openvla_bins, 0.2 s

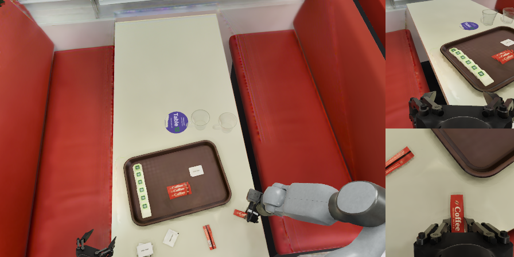R 214 349 1290, -20 42 89, 33 -82 46, 24. L -319 380 1151, 24 -38 89, 96 24 -15, 89. Camera 1308, -1 -50 -87

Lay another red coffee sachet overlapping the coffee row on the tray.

128 128 128 128 128 128 41 128 128 128 128 128 128 255
